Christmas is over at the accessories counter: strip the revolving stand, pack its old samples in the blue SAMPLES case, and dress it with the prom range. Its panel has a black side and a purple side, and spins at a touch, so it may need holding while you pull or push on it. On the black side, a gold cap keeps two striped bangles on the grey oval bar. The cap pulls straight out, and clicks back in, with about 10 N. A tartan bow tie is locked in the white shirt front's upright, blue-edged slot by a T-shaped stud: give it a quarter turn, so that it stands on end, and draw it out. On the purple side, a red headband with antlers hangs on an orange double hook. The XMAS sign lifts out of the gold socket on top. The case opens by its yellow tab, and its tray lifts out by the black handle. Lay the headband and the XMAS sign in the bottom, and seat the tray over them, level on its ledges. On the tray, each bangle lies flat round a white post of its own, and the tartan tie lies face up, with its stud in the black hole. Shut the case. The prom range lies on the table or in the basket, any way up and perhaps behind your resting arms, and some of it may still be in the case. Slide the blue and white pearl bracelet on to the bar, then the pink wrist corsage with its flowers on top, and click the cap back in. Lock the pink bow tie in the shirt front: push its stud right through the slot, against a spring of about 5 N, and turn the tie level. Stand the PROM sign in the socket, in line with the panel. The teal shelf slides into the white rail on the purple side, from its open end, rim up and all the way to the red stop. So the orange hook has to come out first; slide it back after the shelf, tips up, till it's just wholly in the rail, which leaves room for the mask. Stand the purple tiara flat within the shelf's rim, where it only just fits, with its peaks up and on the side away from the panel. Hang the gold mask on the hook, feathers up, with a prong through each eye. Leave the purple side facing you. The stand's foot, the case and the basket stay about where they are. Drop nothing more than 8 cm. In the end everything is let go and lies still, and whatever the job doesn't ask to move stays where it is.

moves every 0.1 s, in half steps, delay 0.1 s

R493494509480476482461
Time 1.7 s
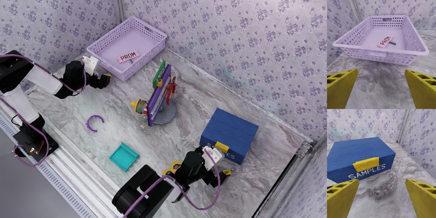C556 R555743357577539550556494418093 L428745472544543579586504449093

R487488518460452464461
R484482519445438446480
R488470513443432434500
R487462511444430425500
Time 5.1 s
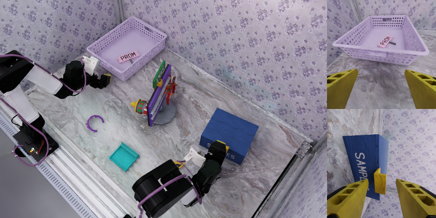C556 R555738370544524587510403521055 L428745472544543579586504449093

R516502509503506501500
R513502499501508502500
R508506493493508509484
R505510490487508516484
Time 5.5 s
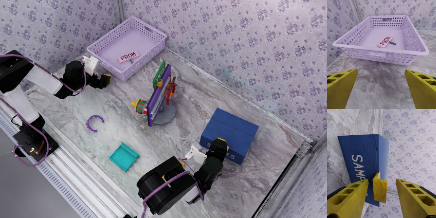C556 R556739373543524587510403521048 L428745472544543579586504449093

R502506489482508520492
R499496485479508519500
R499482487477508519500
R499480487472508521500
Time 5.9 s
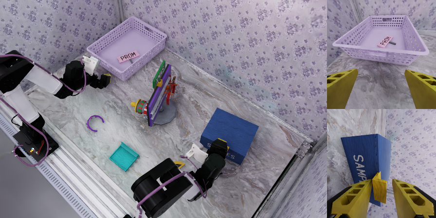C556 R556738373542532585517405528040 L428745472544543579586504449093

R500470489469508520500
R502456493469508518500
R508436503470506516500
R513422512469506514500
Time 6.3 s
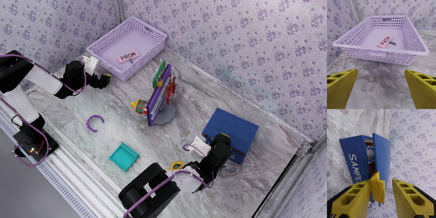C556 R558732374539545580524411538040 L428745472544543579586504449093

R515422518471506513508
R515430518469506514508
R513454518468506517508
R515478518465506520500
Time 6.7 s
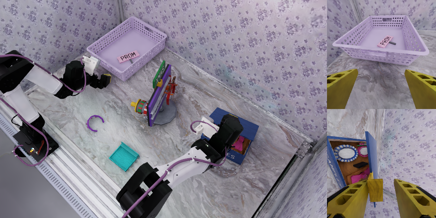C556 R563711383538552577526414545049 L428745472544543579586504449093

R516494520465506522506
R519496521467506519505
R525488531475506514510
R531482537482506509508
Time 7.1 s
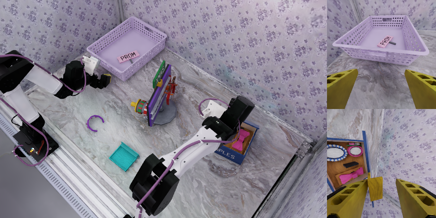C556 R567705390535560572530420552056 L428745472544543579586504449093

R536484550491506504512
R542486559496508501509
R547490568502508499507
R551496573504508499500
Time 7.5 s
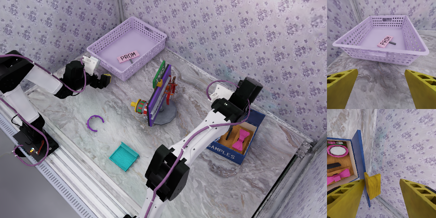C556 R574698402536558573527419552071 L428745472544543579586504449093

R546506564504508500500
R540516555503508501500
R529520538501508504500
R523522527501508504500
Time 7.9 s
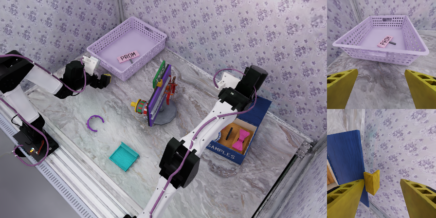C556 R581696415538552576523415547072 L428745472544543579586504449093

R515522511498508505500
R509520501496508506500
R507518497496508506500
R504520494494508507500
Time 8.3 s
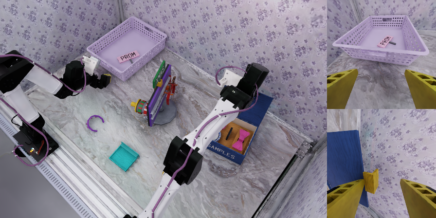C556 R583696418538550577522414545072 L428745472544543579586504449093

R504520494494508507500
R504520494494508507500
R503522492494508507500
R502520493496506506500
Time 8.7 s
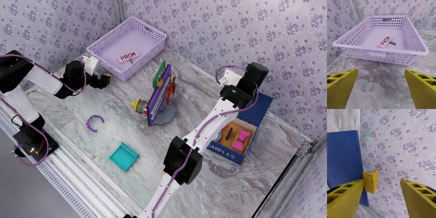C556 R583696418539551577524414545072 L428745472544543579586504449093

R502514495497504503500
R501512497
R499512498
R497510499
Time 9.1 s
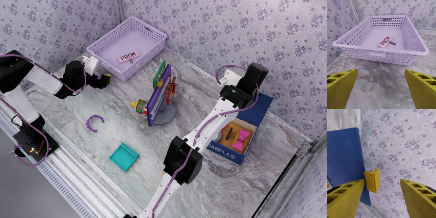C556 R584697417540552575526415545072 L428745472544543579586504449093

R497510499
hold
R498496501
R500490500
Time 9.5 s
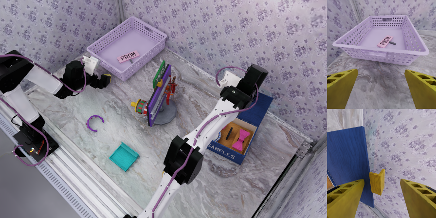C556 R584700417540554574527416547072 L428745472544543579586504449093

R500488500
R500488500
R500488500
R500490500
R500488500
R500490500
R500490500
R500490500
R500490500
R500490500
R500490500
R493482481503502501500
R484472463502504506500
R473474442504516522500
R469466430509528535500
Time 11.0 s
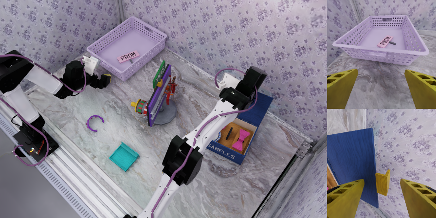C556 R582702415538557573530418548072 L428745472544543579586504449093

R466494427511544556500
R470532426509558574500
R471572425506570588460
R473596423500578596460
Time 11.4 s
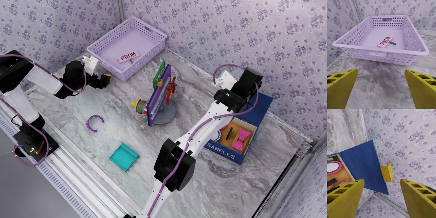C556 R576700408537561570556425535063 L428745472544543579586504449093

R471598419498586595477
R469588418498590591500
R468584416497594587500
R467580414493598582500
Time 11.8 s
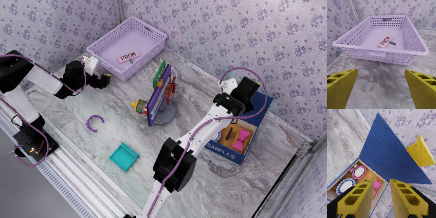C556 R571715400531577556591458507031 L428745472544543579586504449093

R472570421493594571500
R476572426492590563500
R483580438490572551500
R488580451488556541500
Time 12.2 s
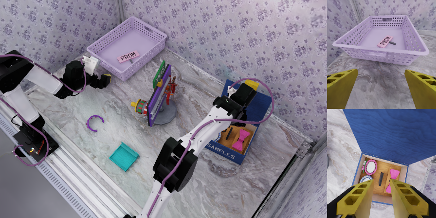C556 R567727392524588542593491464031 L428745472544543579586504449093

R495572464487538528500
R497576469485524523500
R497570471486514518500
R499562475486508514500
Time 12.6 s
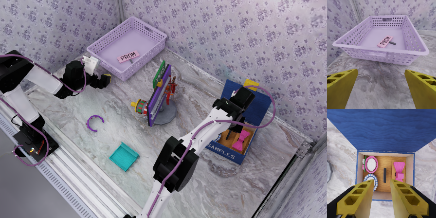C556 R566731390522590538588498453031 L428745472544543579586504449093

R500552477487506511500
R503542480489506511500
R503542480489506511500
R503542480488506509500
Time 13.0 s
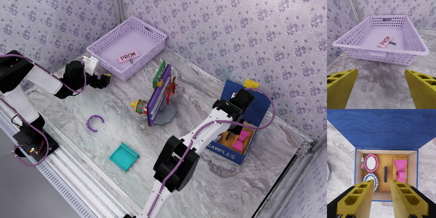C556 R566732390521590537588499452031 L428745472544543579586504449093

R503538480490504508500
R502524482492504507500
R497512486493502505500
R495504493
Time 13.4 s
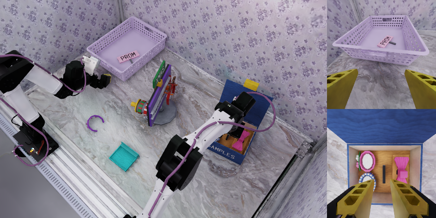C556 R566737388519592533587500450031 L428745472544543579586504449093

R495498498
R496496501
R500496504
R500494504
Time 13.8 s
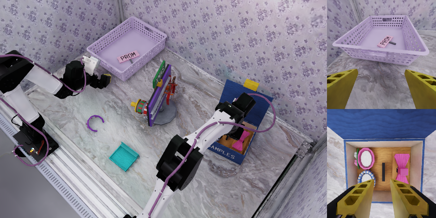C556 R566738386518593531586500450031 L428745472544543579586504449093

R500494506
R502494506
R502494506
R501496504
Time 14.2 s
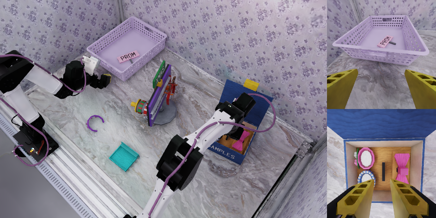C556 R566738386518593531586500450031 L428745472544543579586504449093

R501498502
hold
R507508506501500497488
R512520510501500497488
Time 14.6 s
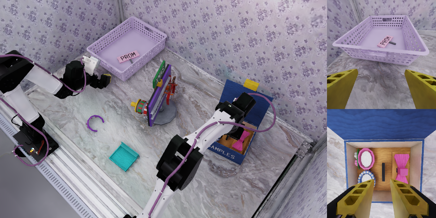C556 R566738386518593531586500450028 L428745472544543579586504449093

R515524511501500497493
R515524511
R511516513
R511512513504500494500
